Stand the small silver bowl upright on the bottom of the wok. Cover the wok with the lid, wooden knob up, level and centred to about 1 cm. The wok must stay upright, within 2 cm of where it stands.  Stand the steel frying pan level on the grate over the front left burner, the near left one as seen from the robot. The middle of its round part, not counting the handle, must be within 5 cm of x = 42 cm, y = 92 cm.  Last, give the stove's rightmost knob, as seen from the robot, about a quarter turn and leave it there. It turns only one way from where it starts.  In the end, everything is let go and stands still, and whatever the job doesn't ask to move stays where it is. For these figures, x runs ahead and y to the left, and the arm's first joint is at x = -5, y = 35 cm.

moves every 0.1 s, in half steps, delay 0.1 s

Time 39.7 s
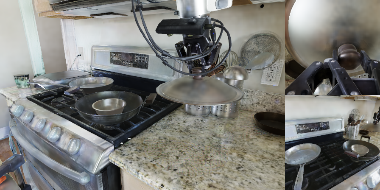C519 R541529391519596520429499571043e433426322

R318500564497490501490
R324496560498492499490
R331492559500492496490
R334490558500494494490
R335494560502494494490
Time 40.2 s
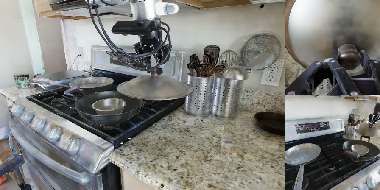C519 R507531403514597519424498564043e419422317

R336498563502494494490
R343504561502494494490
R350510560502494494490
R377510553502496494490
R401508546504496495490
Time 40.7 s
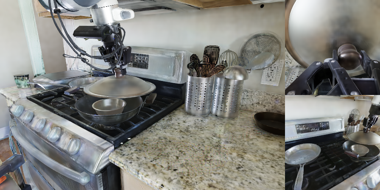C519 R476534414513597519420499560043e409421312

R445498534504500495490
R478492523
R498486516
R504484517
R504484517
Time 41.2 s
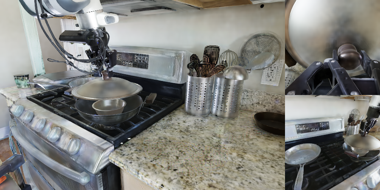C519 R466536417513597520419499558043e407421312

R504484517
R503486514
R501490513
R500494511
R499496508
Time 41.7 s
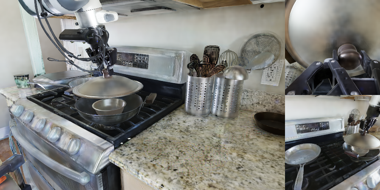C519 R466535418515597521420500559043e406421311

R500500504
hold
hold
hold
hold
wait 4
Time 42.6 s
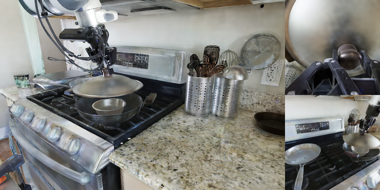C519 R466534418515596521420500559043e406421311

hold
hold
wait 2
R498528499
R497556501
R497576503
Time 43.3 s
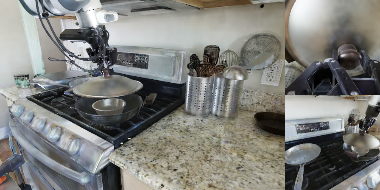C519 R466535419515597521419500559043e407421313

R497584503
R497574503
R499558502
R500534500
R501516498
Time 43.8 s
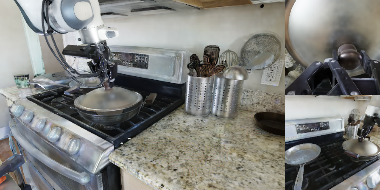C519 R466548419514597520419500559043e413422319

R502504496
R502500496
R502500496
R500500494
R499500493
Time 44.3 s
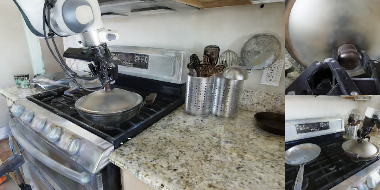C519 R466549420514597521419499559043e414422321

R499498493
R500496496
R500496496
R499496497
hold
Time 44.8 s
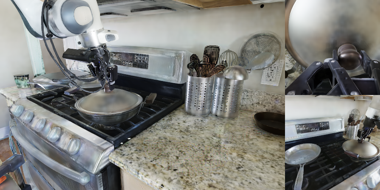C519 R466550419515597521419499559043e414422320

hold
hold
hold
hold
hold
R500502500500500500523
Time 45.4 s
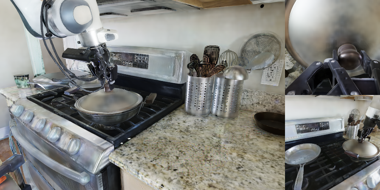C519 R466549419515596521419500559043e413422320

R500502500500500500523
R500502500500500500523
R500502500499500502517
R498506499497500501508
R498508499
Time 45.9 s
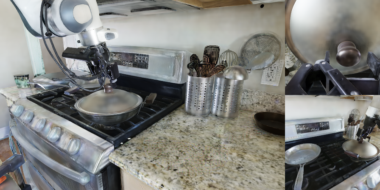C519 R466548419516596522419500559066e413422319

R498508499
R498508499
R498508499
R498506499
R500504500
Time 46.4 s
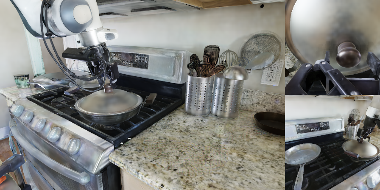C519 R466549419516596521419500559066e413422320

hold
hold
hold
R495470502504508506500
R487442499507516509500
R465424522512530518500
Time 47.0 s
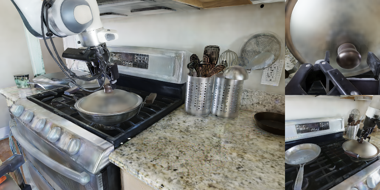C519 R466549419515597521420499561066e413422320

R441414545517540522500
R416440585520544525500
R402470613519544527500
R395496630518544529500
R398512640518544531500
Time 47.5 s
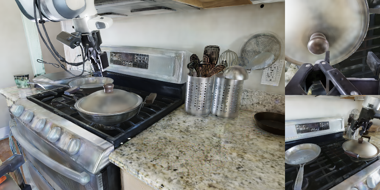C519 R455537431510596527438485577066e410421318

R399520647519546532500
R401520652519546532500
R402534650520546530500
R403546648521544528500
R409566638519544527500
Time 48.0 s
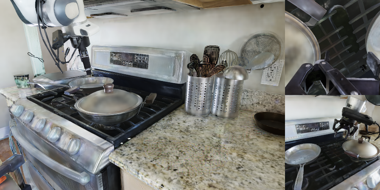C519 R436539455502594535466468588066e416425331

R417580630517542526500
R437578608515536521500
R454568591515530517500
R477544562511518509500
R492522540507510503500
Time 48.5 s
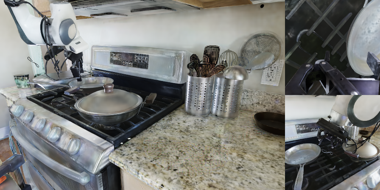C519 R421552473497590543492457590066e420433348

R504504523506506500500
R507496514504504500500
R507496509
R505498504
R503500503
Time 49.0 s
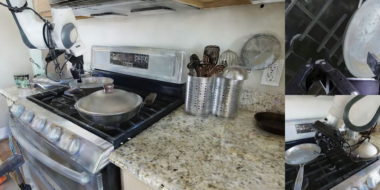C519 R420553477497590544496456590066e421436352

hold
hold
hold
hold
hold
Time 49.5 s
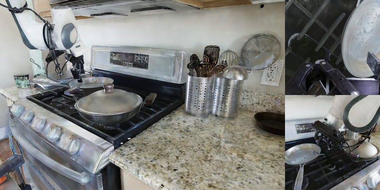C519 R420553478498589545496455589066e420436353

hold
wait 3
R501530507500500500478
R503560519500500500478
R502584531500500500481
R502598544500500500491
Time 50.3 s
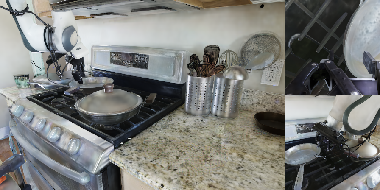C519 R421557477498589545496455589049e420438355

R501586550
R501570550
R502554548
R502546544
R503528536
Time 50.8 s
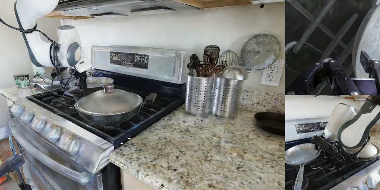C519 R421572482497589545497455589044e421447364

R502516527
R502506520
R502500516
R504498512
R503500510
